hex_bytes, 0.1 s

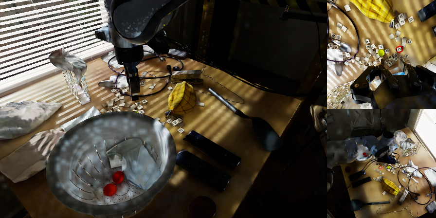R -93 409 562, 1 100 0, 28 0 -96, 48. Camera 529, 0 65 76, 100 -1 0

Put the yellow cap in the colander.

80E7DA85E800800800750
